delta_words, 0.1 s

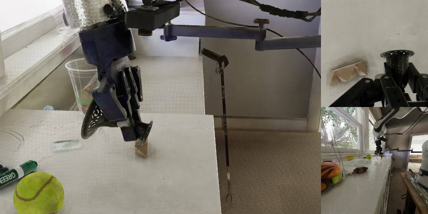R -44 274 615, 24 97 -8, -27 -1 -96, 24. Camera 344, 0 36 93, 100 0 0

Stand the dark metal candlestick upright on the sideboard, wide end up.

R away 1 tipright 2 close 24
